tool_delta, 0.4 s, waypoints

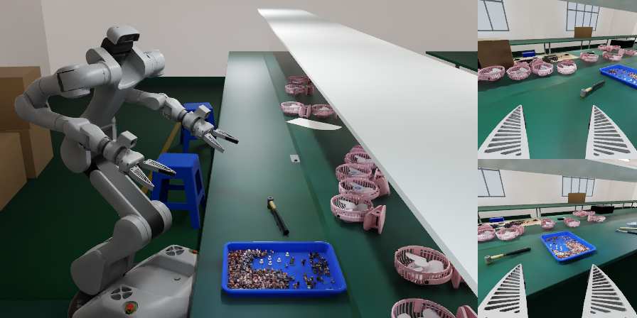R -265 634 1522, 84 35 -41, -44 0 -90, 119. L -42 658 1977, 81 40 -43, -47 0 -88, 119. Base. Camera 847, 0 34 94, 100 0 0

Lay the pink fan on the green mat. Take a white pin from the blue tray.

R500500500 L500500500 B520502495
